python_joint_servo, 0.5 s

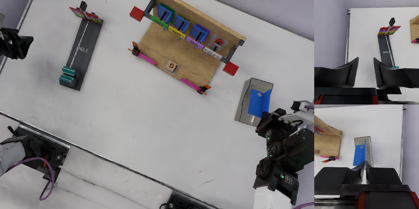R joints -11 88 60 -12 -11 -5, 416 -357 145, 77 5 -63, 1 -100 -6, 5. L joints 32 75 45 -5 28 18, 345 439 157, 87 -2 -50, -2 -100 0, 51. Camera 288 -41 865, 3 1 -100, 39 -92 0
right.servo_j([-0.199, 1.535, 1.039, -0.206, -0.197, -0.086])
right.gripper.move(0.005)
left.servo_j([0.561, 1.301, 0.787, -0.081, 0.494, 0.306])
left.gripper.move(0.051)

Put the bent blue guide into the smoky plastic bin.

right.servo_j([-0.210, 1.543, 1.041, -0.140, -0.199, -0.091])
right.gripper.move(0.000)
left.gripper.move(0.050)
